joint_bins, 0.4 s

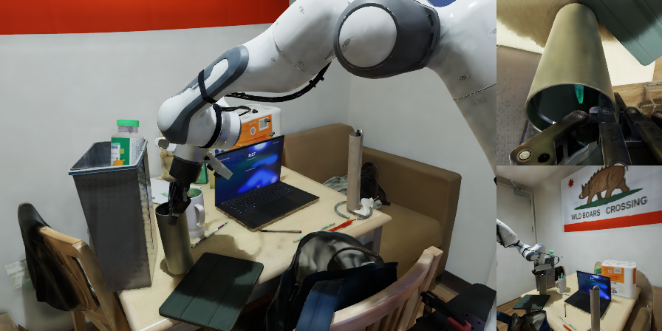R joints 23 35 -3 -95 29 136 -81, 654 314 190, 5 36 -93, -99 16 1, 8. Camera -93 531 621, 80 -48 -36, -53 -85 -4

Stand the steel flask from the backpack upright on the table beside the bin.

127 129 129 127 130 130 126 0
